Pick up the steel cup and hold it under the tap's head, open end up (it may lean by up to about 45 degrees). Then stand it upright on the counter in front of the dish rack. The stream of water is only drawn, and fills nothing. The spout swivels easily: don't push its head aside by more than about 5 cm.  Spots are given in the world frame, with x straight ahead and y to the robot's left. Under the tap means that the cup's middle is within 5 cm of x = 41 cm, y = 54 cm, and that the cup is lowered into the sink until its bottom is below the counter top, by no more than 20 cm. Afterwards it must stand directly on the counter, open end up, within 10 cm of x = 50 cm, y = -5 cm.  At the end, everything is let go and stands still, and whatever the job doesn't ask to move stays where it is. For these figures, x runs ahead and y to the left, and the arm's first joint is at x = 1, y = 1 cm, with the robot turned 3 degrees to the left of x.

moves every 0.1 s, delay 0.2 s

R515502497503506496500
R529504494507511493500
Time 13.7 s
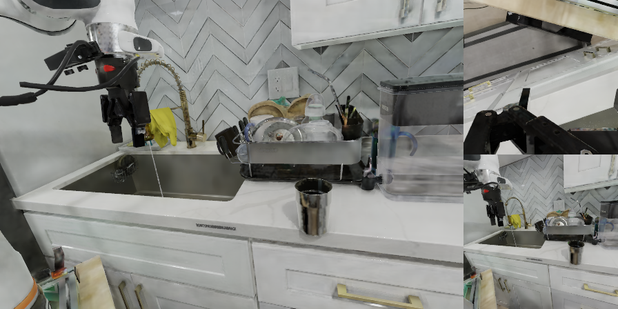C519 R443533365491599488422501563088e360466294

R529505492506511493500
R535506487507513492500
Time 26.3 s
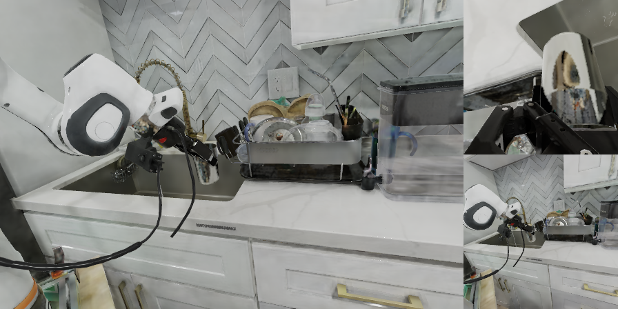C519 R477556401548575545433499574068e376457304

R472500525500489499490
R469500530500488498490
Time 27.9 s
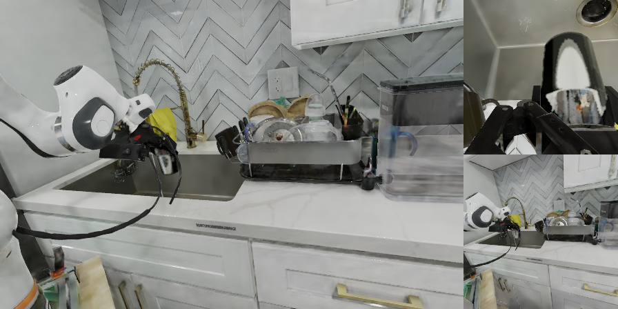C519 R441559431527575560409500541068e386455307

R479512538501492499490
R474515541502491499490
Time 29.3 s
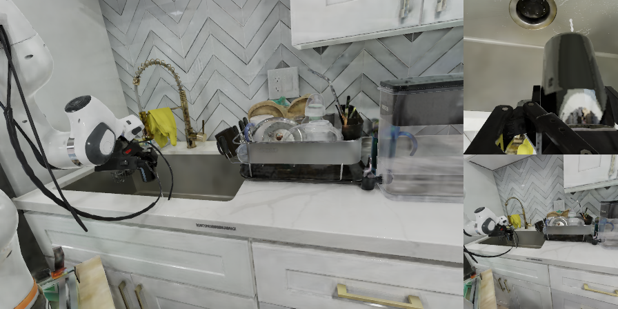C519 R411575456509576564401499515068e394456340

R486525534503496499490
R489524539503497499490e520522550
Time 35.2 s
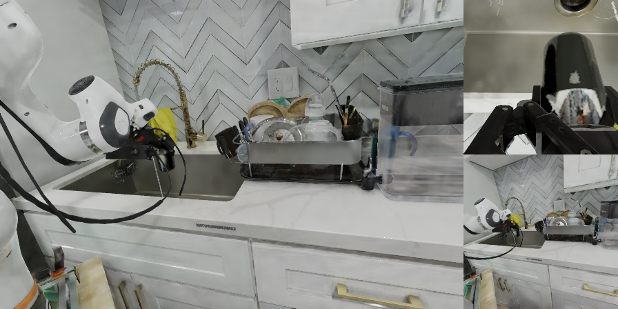C519 R435561445521573565405499532068e392454321

R519493468498508500490
R520494466498508500490
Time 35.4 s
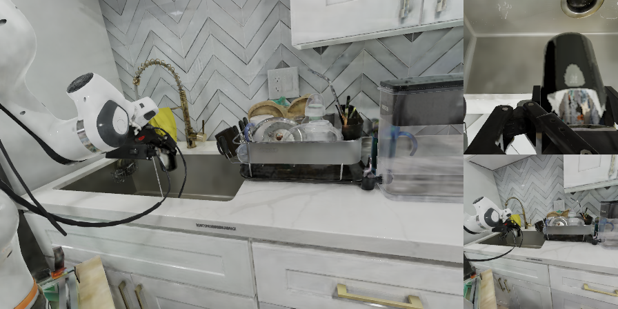C519 R439560441523573564407499536068e392454317

R525495462497510499490
R531496457497511499490
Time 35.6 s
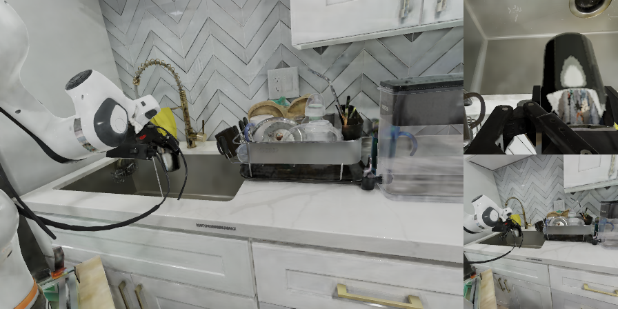C519 R442559437526573563408498539068e391454314

R525497465497509499490
R525497463498509499490
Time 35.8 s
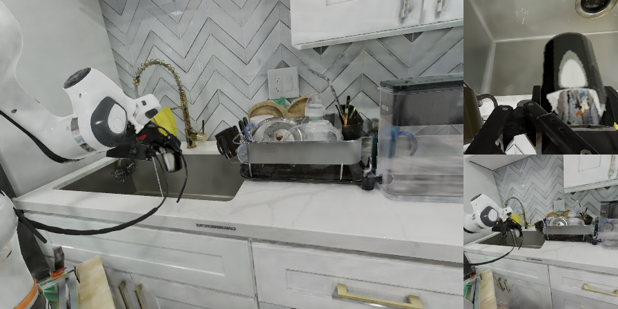C519 R445558433528574562410498543068e389454311

R527497462497510499490
R532497457497512499490
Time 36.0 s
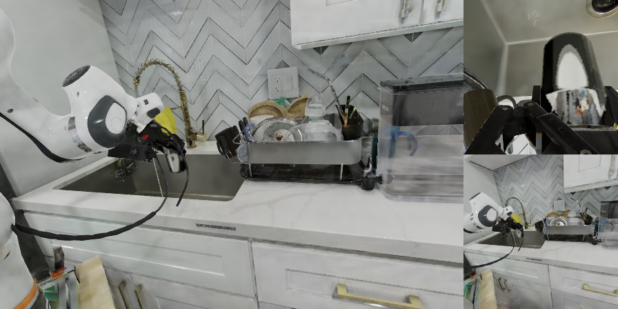C519 R450558429531573560412498548068e388455308

R525497465497509499490
R526497464497509499490
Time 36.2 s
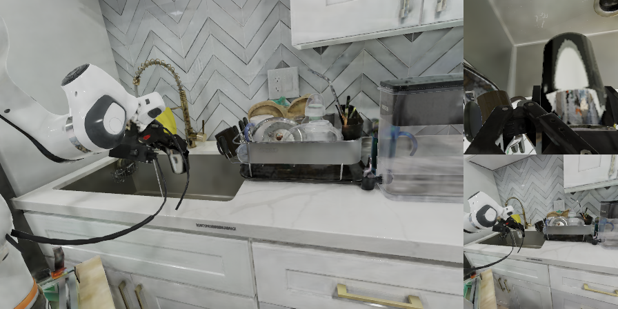C519 R454557425533574559414497552068e386455306

R528498463497510499490
R534498459497512498490
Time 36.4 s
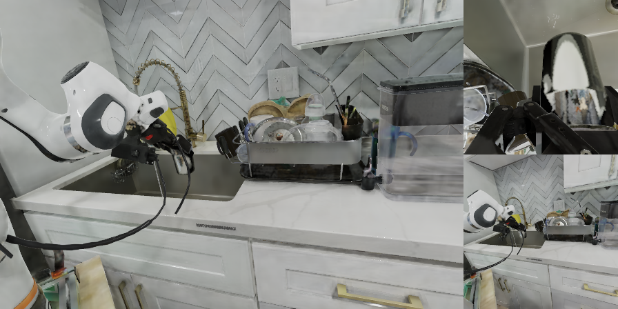C519 R458557421536574557417497556068e384456304

R526499466497509498490
R527500466497509499490e488504493
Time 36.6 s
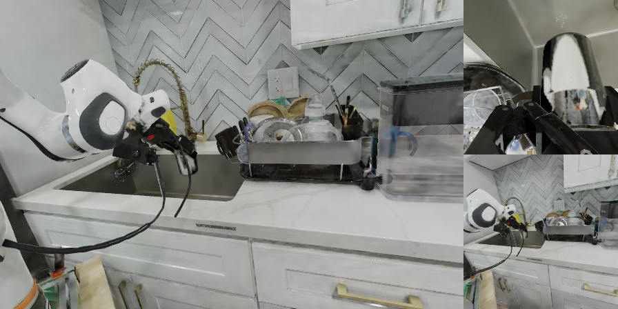C519 R462556417539574555420497560068e383456303

R529500466497510499490e490503496
R535500462497512499490
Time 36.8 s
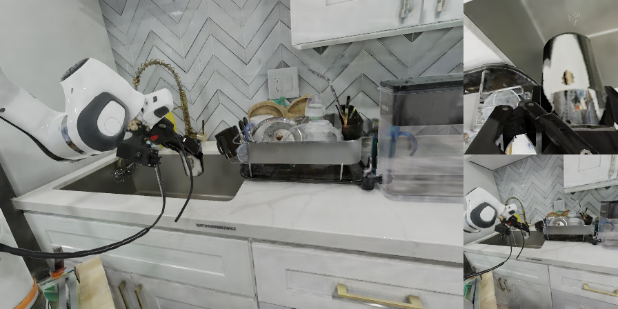C519 R467556413542573554423497564068e381457302

R528499470497510499490
R531498471497511499490
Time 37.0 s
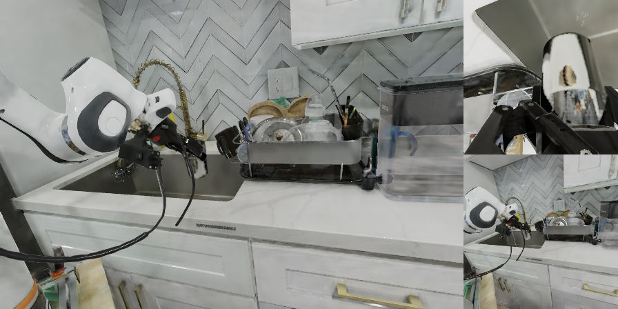C519 R470556409544573552426497567068e381457302

R534498472497511500490
R540498468497513500490
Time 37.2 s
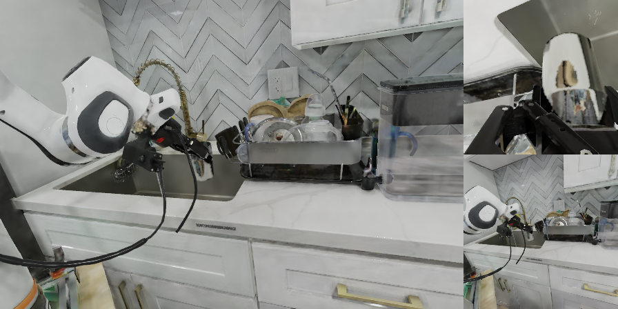C519 R475556404547573550429498570068e380457303

R533500475496510500490
R535502475496510500490
